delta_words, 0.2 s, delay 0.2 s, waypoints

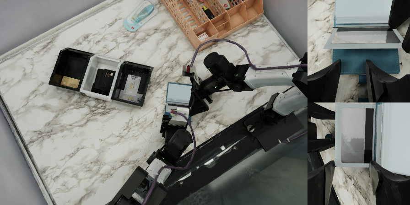R 144 1017 250, -78 50 -38, 7 66 74, 57. L 78 1040 209, 10 46 88, 99 3 -12, 38. Camera 1062, 0 97 25, 100 0 0

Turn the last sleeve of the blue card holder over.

R left 1 away 5 tipaway 1 cw 1 close 10 L right 4 up 7 away 7 tipaway 1 tipright 1 close 1
